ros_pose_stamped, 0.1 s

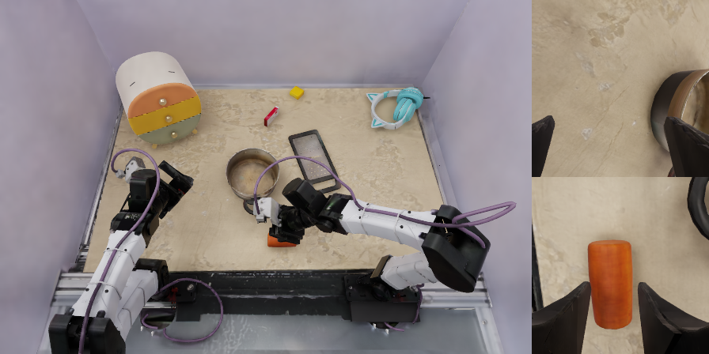R 144 -25 76, 3 64 -77, 100 -4 0, 39. L 256 264 119, 77 -1 -64, 46 -68 57, 90. Camera -161 18 974, 47 0 -88, 0 -100 0
right_pose: {position: {x: 0.1440, y: -0.0253, z: 0.0761}, orientation: {x: -0.680, y: -0.651, z: -0.245, w: 0.233}}
right_gripper: {position: 0.0390}
left_pose: {position: {x: 0.2563, y: 0.2644, z: 0.1189}, orientation: {x: 0.829, y: 0.362, z: 0.387, w: 0.176}}
left_gripper: {position: 0.0898}

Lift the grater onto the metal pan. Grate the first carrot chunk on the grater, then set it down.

right_pose: {position: {x: 0.1659, y: -0.0559, z: 0.0841}, orientation: {x: -0.798, y: -0.512, z: -0.256, w: 0.186}}
right_gripper: {position: 0.0383}
left_pose: {position: {x: 0.2564, y: 0.2644, z: 0.1190}, orientation: {x: 0.829, y: 0.362, z: 0.388, w: 0.176}}
